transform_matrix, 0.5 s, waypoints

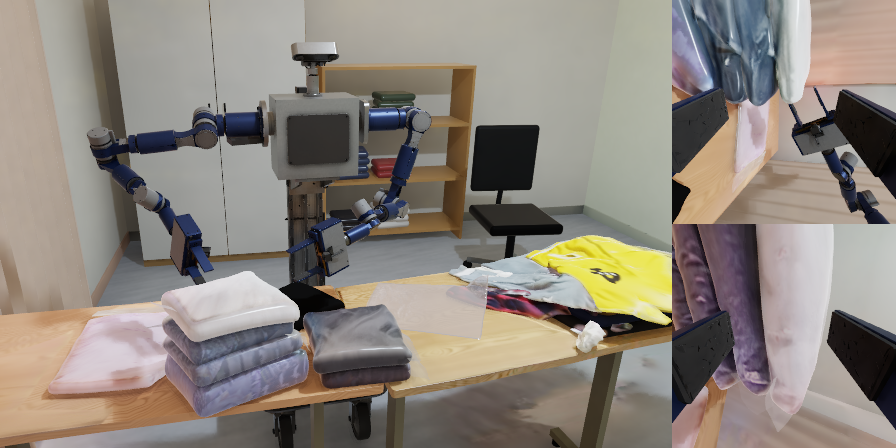R 496 -399 241, 83 37 -42, 38 18 91, 70. L 452 -150 232, 43 -89 -16, 0 -17 99, 83. Camera 1789 -367 848, -91 23 -34, 24 97 0
right matrix: -0.410 0.382 0.829 0.496 0.912 0.183 0.367 -0.399 -0.012 0.906 -0.423 0.241; gripper: 0.070
left matrix: 0.902 0.004 0.431 0.452 0.425 -0.171 -0.889 -0.150 0.070 0.985 -0.156 0.232; gripper: 0.083

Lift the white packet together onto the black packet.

right matrix: -0.406 0.379 0.831 0.498 0.914 0.174 0.367 -0.398 -0.005 0.909 -0.417 0.244
left matrix: 0.922 0.053 0.384 0.460 0.388 -0.126 -0.913 -0.186 0.000 0.991 -0.137 0.227; gripper: 0.082
